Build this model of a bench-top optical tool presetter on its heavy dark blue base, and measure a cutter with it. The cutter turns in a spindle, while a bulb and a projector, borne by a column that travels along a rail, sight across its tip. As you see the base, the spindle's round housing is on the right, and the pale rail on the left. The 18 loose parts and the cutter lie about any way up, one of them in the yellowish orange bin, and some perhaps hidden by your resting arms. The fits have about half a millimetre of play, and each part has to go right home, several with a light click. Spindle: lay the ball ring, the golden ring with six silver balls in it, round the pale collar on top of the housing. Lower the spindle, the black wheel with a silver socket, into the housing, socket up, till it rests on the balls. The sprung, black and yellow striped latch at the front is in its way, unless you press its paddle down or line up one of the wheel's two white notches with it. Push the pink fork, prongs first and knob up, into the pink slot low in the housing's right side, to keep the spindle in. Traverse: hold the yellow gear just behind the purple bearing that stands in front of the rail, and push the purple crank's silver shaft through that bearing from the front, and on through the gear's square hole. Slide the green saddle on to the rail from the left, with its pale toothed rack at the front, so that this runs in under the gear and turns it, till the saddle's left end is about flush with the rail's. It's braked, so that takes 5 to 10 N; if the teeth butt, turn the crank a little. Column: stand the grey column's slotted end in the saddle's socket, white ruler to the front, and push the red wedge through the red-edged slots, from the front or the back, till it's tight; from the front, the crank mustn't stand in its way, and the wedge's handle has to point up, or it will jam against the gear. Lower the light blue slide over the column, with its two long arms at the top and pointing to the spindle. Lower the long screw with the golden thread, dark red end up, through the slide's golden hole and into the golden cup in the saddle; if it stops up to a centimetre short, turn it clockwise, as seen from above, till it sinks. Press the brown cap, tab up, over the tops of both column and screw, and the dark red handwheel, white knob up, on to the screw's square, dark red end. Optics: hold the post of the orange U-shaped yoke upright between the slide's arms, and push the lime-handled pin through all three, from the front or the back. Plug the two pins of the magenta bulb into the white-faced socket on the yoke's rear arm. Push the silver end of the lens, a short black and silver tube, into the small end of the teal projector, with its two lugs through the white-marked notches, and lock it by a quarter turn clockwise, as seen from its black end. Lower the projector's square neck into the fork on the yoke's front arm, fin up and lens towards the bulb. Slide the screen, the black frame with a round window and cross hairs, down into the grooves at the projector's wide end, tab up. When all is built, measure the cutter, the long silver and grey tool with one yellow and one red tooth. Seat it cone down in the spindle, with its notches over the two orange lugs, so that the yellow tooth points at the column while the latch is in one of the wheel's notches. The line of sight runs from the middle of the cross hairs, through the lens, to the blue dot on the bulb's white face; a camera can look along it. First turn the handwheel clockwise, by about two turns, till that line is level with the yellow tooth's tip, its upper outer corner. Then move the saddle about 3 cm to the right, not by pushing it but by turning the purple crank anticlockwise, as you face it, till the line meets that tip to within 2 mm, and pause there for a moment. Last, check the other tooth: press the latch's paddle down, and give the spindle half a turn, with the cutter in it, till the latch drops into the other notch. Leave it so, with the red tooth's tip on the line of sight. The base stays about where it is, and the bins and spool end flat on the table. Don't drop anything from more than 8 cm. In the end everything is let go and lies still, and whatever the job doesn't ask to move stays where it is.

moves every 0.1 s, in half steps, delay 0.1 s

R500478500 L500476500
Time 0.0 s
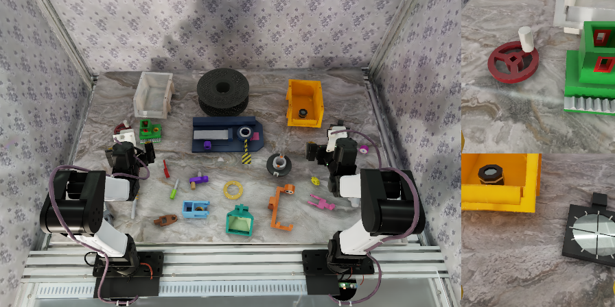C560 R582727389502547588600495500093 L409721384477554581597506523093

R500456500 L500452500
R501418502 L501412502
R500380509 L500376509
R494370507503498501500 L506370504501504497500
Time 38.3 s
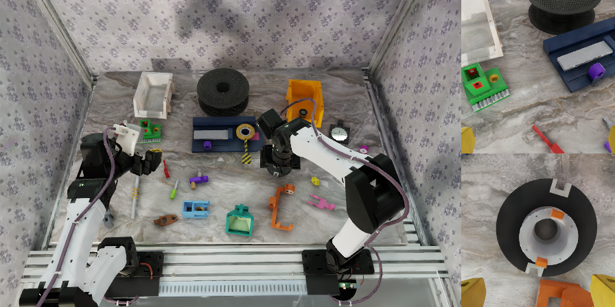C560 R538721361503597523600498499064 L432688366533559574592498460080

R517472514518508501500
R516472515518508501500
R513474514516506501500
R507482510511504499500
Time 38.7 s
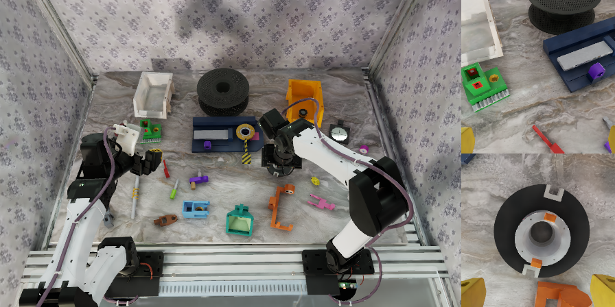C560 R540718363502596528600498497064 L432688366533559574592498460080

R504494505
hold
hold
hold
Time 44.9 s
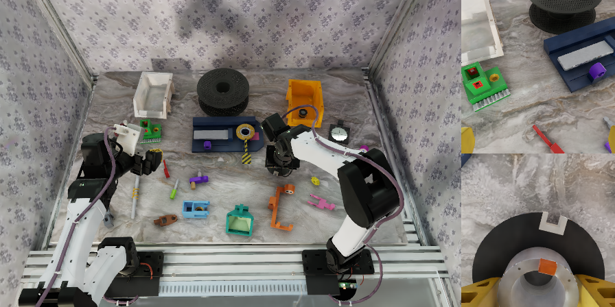C560 R540729367502596529600500494042 L436689365533561572591498459080

R501464497 L568528509489476501500
R502462495 L553522515492468501500
R502448495 L549518521496462502500
R500436496498498501490 L551512525501460502500
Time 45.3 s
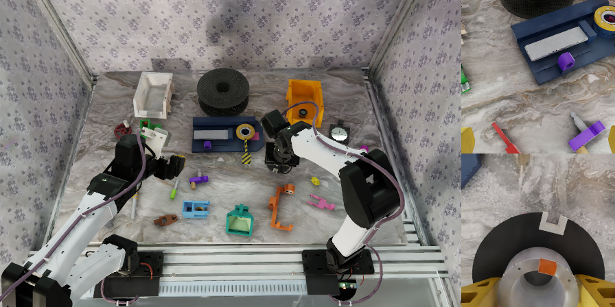C560 R539725368502595530600500494042 L450696363530569566592496462080

R498430496497496499490 L554502528507460501500
R483434512497490499490 L558488531513460499500
R470446527495482498490 L561480534518460496500
R460458538492478497490 L563480533520462495500
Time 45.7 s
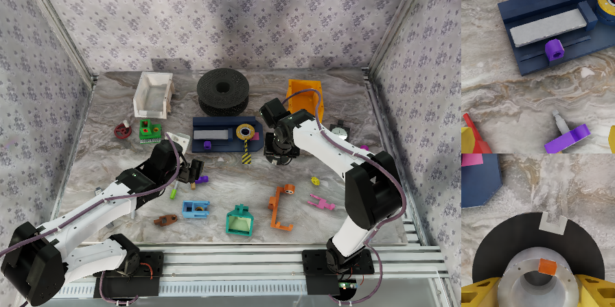C560 R537712373500594534600502495042 L462702363519573565596500471080

R451484542489472494490 L567486531522464495500
R449500537486470493490 L568488528524464496500
R445502534484466494490 L570488528526466495500
R438502537485464496490 L573488526530468493500
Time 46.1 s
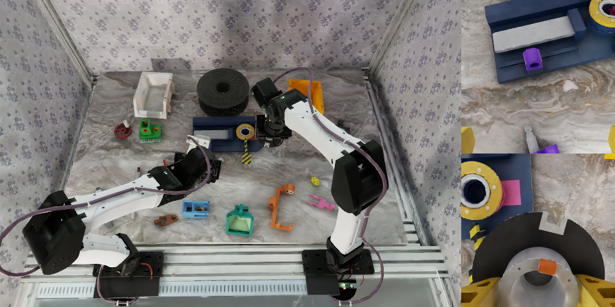C560 R529707387498594534600500505042 L476707364510570571598504482080

R432506540486464498490 L573488526531470490500
R433512537486464498490 L574490523531470490500
R437524531485464496490 L576492522534472489500
R440532527485466496490 L579492519537474490500
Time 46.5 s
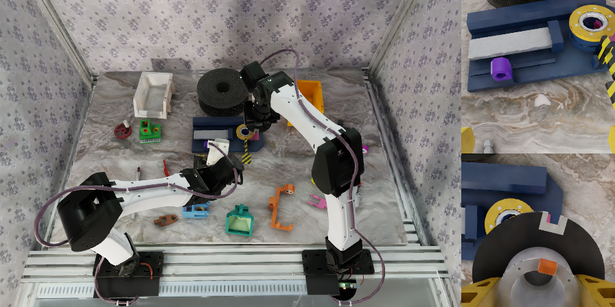C560 R520705398494594534598500517042 L489710366504563578599504491080

R444538521485468496490 L573494515537476490500
R458546504485474496490 L568490515536478488500
R473550488486478498490 L559488515535480486500
R481546478486482498490 L550486513534482487500
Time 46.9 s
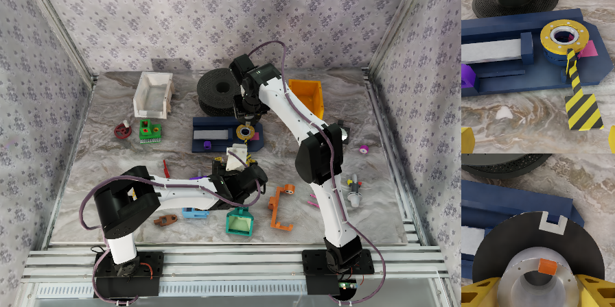C560 R515708403493594532597499525042 L499713366502554584600502496080

R485544481488486499490 L542486510530484489500
R483544481489488501490 L536486508526486490500
R484544483489488501490 L531486506524488491500
R480534489493488503490 L524488504521490493500
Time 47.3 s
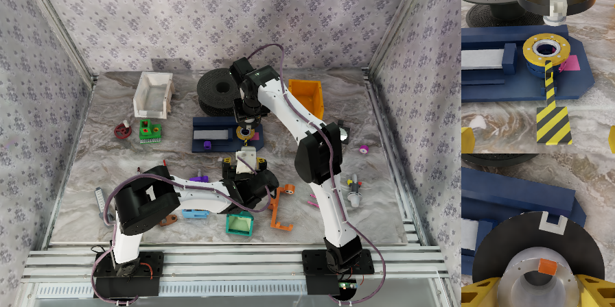C560 R516711402494595529597498526042 L505714367501546589600498500080

R477534493495490504490 L514488502515490495500
R477540493495490504490 L509486500513492499500
R478538490495490504490 L506486499511492499500
R477534493495490504490 L504490498509492500500
